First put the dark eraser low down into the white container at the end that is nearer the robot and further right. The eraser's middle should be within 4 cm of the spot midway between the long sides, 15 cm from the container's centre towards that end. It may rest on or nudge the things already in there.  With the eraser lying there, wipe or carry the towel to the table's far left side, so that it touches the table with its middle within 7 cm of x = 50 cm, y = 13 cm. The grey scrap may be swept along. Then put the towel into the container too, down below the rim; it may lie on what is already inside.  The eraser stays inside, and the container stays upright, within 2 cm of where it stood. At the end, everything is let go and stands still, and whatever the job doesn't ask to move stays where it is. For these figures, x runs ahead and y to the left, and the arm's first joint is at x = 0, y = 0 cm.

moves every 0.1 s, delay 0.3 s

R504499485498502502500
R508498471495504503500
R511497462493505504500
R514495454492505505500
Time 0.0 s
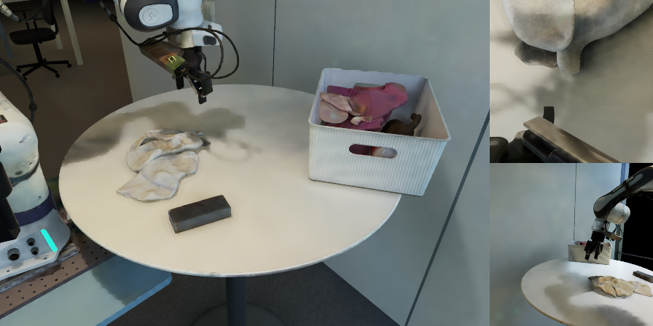C534 R465607492498597524428481567088e370511413

R515493452491506506500
R516492451491506506500
R517493451490506506500
R517494451490506506500
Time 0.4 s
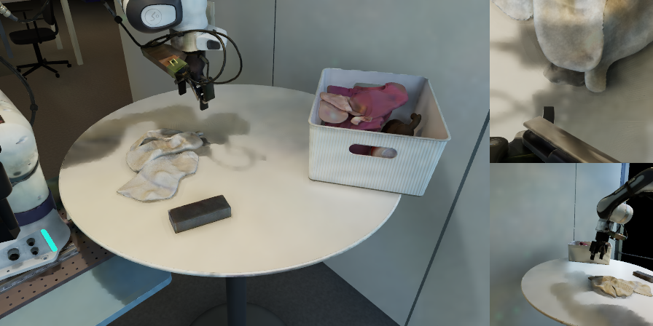C534 R468608482495598520432482571088e370511413

R517495452489506506500
R518496451489506506495
R518497451489506507495
R518497451489506507500
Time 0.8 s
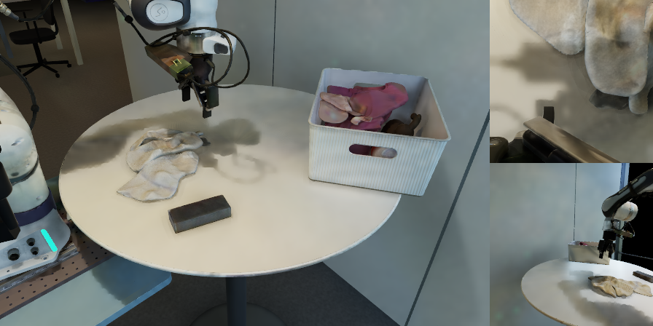C534 R472607466490599512437484576088e371511413

R519498450489506507500
R519499450490506506500
R519499451490506506500
R518500450490505506500
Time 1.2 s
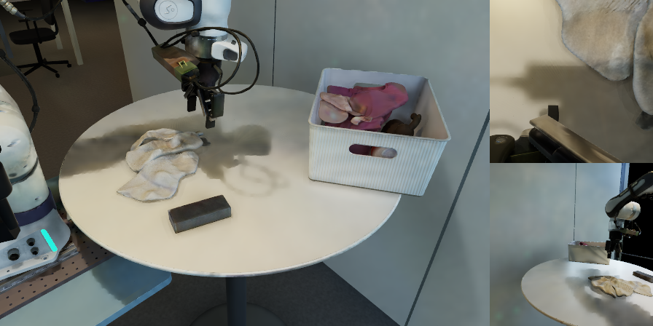C534 R476607452485599505443488581083e374510415

R518500450490505507500
R518500450491504507500
R519501449491504507500
R519502449491503506500
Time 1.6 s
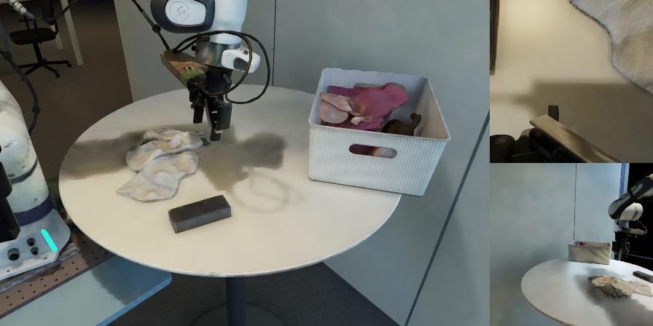C534 R480608438481598498449492586083e379510417

R518503452491503506500
R514501464493502505500
R512500469494501505495
R511499473495501505495
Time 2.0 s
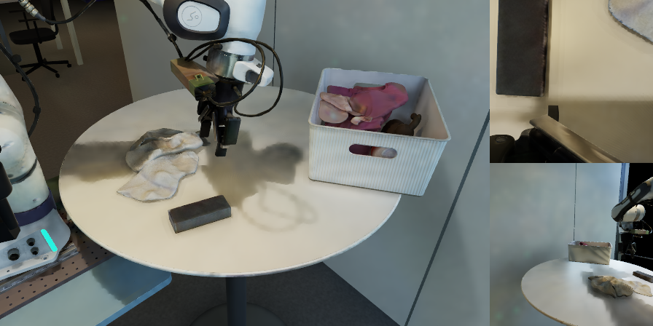C534 R484610424476597493454495589083e385511419

R510498474495500504500
R509498476495500504500
R508498478495500504500
R506497481496500503500
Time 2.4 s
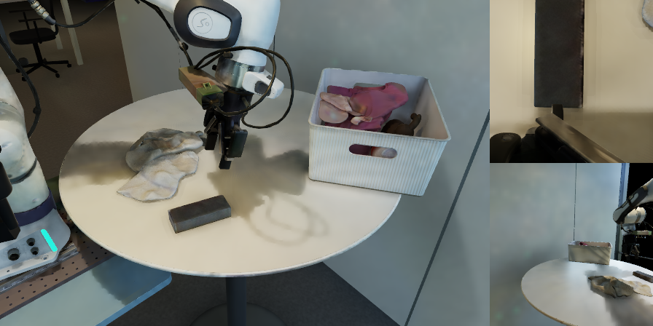C534 R486612417473596490457497590078e390512421

R506496483496500503500
R505496484497500503500
R505496484497500503500
R505496484497499503500
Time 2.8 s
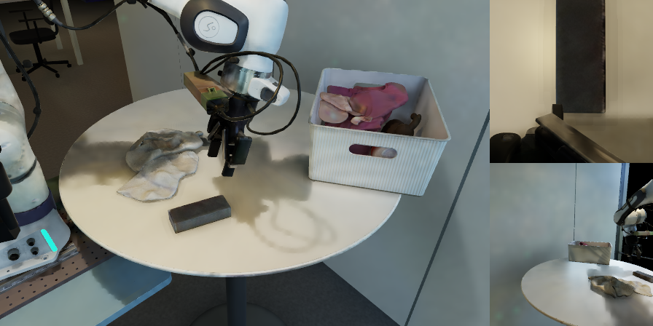C534 R488613413472595488458499591078e392512422

R504495487497499503500
R504495490498499502500
R503494492498499502500
R502494493498499502500
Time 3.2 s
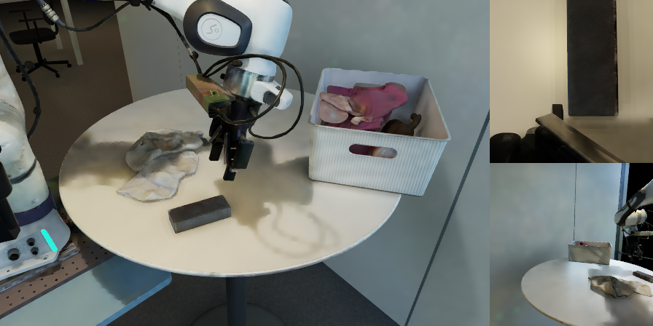C534 R489613410471595487459500591078e394513422

R502494493498499502500
R502494493498499502500
R502495495
R502497496
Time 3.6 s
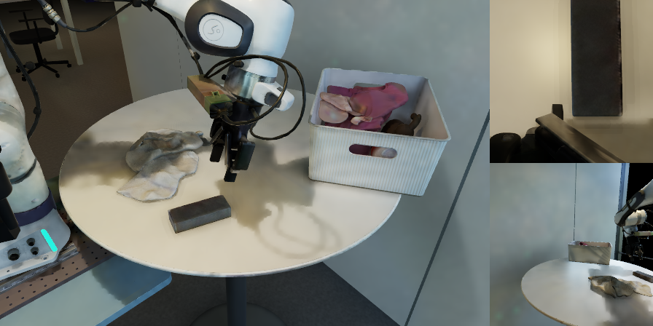C534 R489613410470595487459500591078e395513422

R501499498
hold
hold
hold
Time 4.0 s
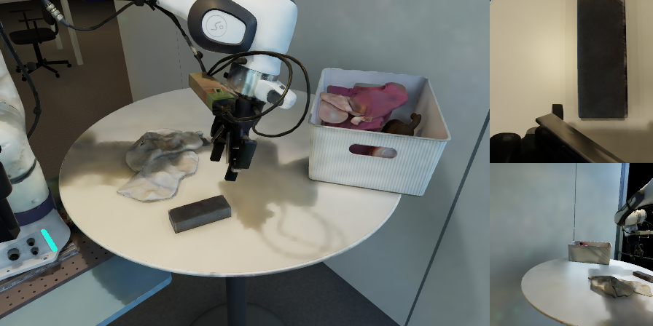C534 R489612408469594485458501591078e396513423

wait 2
R495514498
R490528496
R489530496
R488538496
R488538496
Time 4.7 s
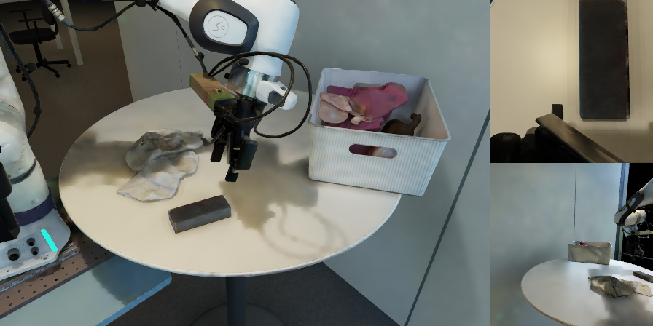C534 R489613408468594485458501591078e396513423

R489537497
R491528498
R493524499
R494521500501500497500
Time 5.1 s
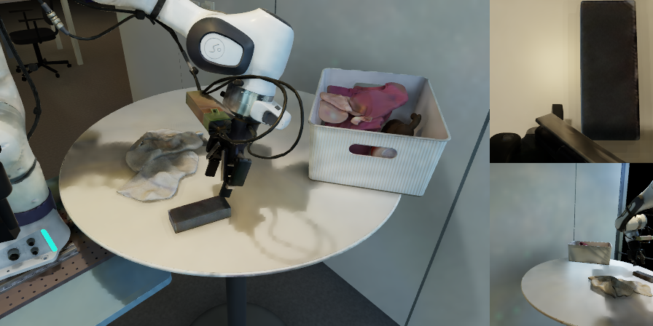C534 R485623406467593484458500591078e397514423

R495521500501500497500
R495520500501500497500
R495518500
R496517500
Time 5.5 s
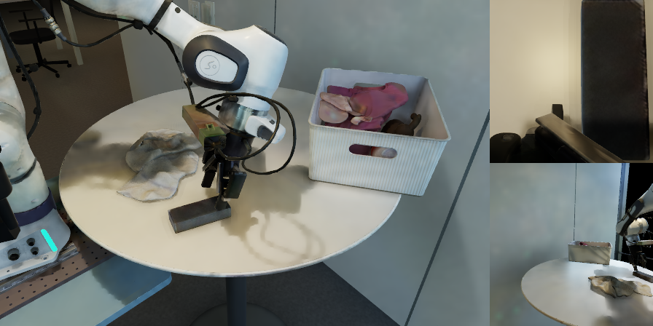C534 R484628405467593484458500591078e398514423

R496516500
R496515500
R497514500
R498511501
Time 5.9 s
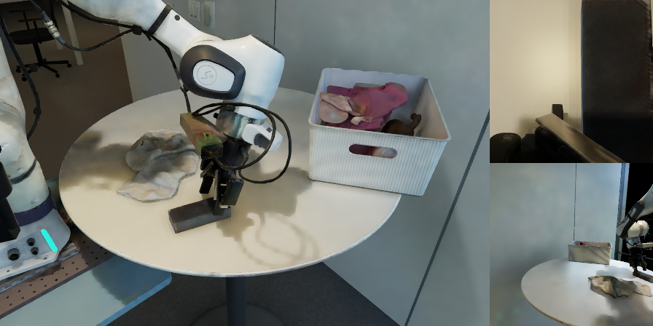C534 R482631405467593484458500591078e398514423

R499509501
R499507501
R499506501
R499506501
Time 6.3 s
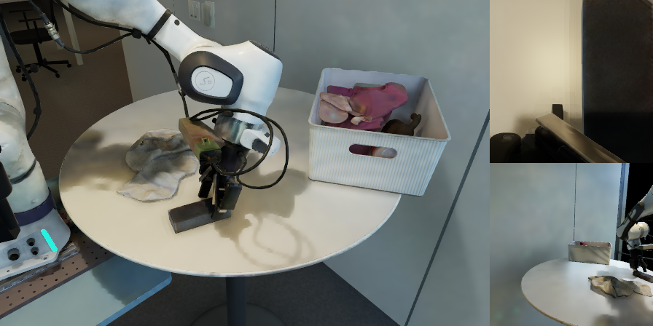C534 R482634404467593484458500591078e398514423

R499506502
R498505502
R498503502
R498500501
R499498501
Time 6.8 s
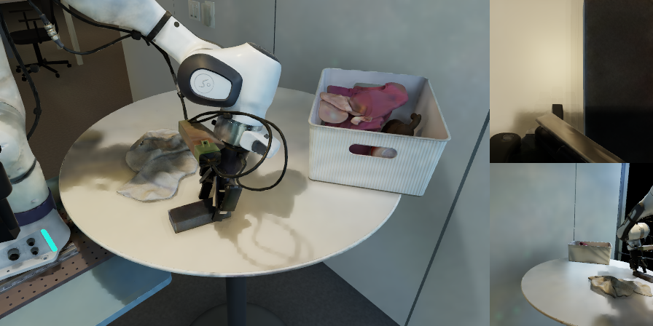C534 R482635404468593485458501591078e398514423

R499497501
R499497501
R499498501
hold
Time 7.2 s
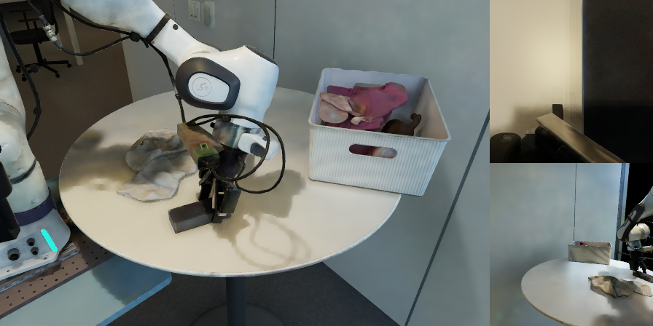C534 R482636405469594485458501591078e398514423

hold
hold
hold
hold
